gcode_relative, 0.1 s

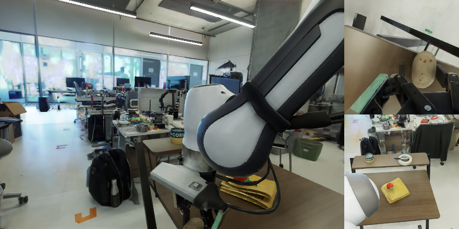R 569 330 27, -1 -1 -100, 91 41 -2, 55. Camera 277 547 371, 89 -42 -17, -42 -91 5

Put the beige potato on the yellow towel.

G91 G1 X0.0 Y0.0 Z0.0 A0.0 B0.0 C0.0 S13.5
